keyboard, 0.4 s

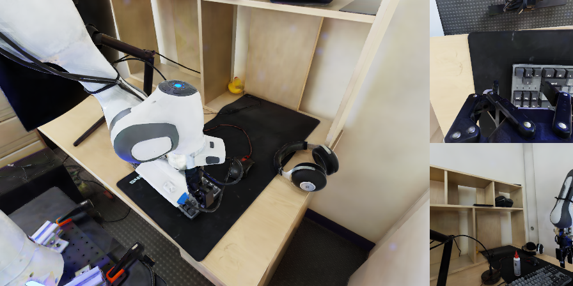R -67 535 379, 0 100 0, -73 0 68, 77. Camera 622, 0 65 76, 100 1 0

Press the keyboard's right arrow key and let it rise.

> f10 x59
